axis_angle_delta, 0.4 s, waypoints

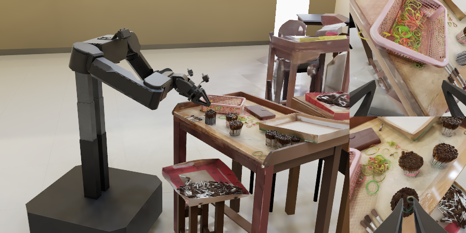R 519 22 100, 79 7 -61, 10 -99 1, 15. L 368 224 65, 78 -3 -63, 27 -89 37, 99. Camera 998 -1725 695, -33 88 -34, 94 35 0

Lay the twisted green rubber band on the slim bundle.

right position: -0.6 0.7 0.1; rotation: 0.25 -0.15 0.96 0.9; gripper: 1.0
